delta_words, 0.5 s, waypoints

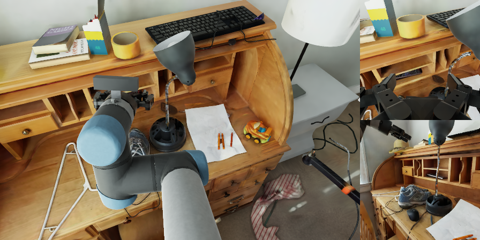R -143 446 476, -4 44 90, 100 7 1, 85. Camera 876, 0 76 65, 100 -1 0

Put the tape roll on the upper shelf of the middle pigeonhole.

R left 24 up 21 away 99 tipaway 20 ccw 5 tipright 3
